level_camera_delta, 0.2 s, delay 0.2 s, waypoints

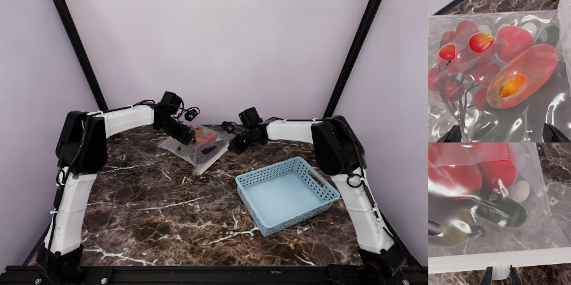R 69 604 682, -49 75 44, 68 1 74, 16. L -122 551 688, 36 82 44, 78 0 -63, 72. Camera 658, -1 64 77, 100 1 0

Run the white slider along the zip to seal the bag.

R525505506495499493495 L493523483491500506499
